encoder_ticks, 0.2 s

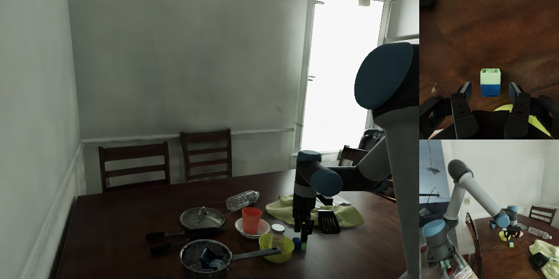R joints -228 -64 113 -140 -90 91, 462 -313 59, 0 0 -100, -65 76 0, 54. Camera 196 566 593, 60 -77 -22, -78 -62 2
-546,1322,3338,460,1025,3089,54

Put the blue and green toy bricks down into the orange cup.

-546,1328,3339,453,1025,3089,54
